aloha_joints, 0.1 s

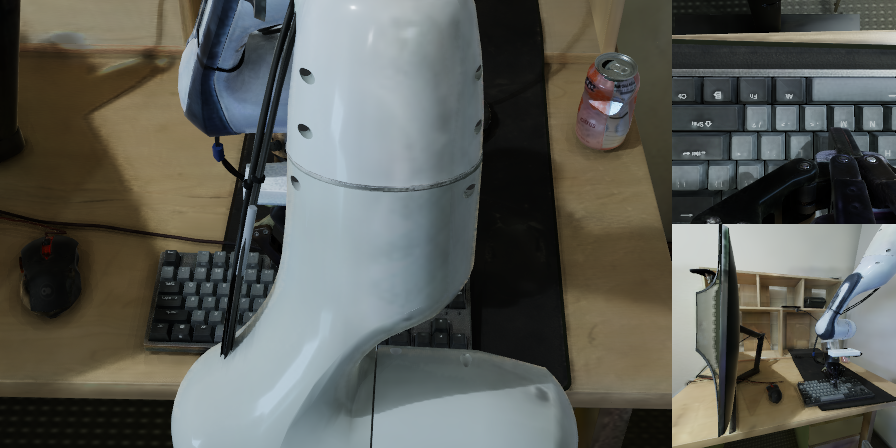R joints -2 19 10 -136 1 135 8, 396 74 54, -36 1 -93, 2 100 0, 0. Camera -409 3 985, 70 4 -71, 5 -100 0
[-0.026, 0.327, 0.174, -2.381, 0.013, 2.354, 0.132, 0.00]

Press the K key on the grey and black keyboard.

[-0.036, 0.298, 0.175, -2.409, 0.007, 2.361, 0.095, 0.00]
